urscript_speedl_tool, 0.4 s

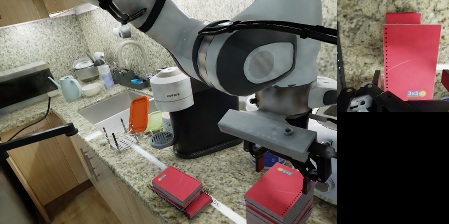R 156 354 339, -1 100 -1, -63 0 78, 88. Camera 498, -9 43 90, 98 20 0

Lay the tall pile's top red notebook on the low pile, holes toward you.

speedl(in_tool([0.005, 0.001, 0.018, 0.00, 0.00, 0.00]), a=5)
rq_move(0)
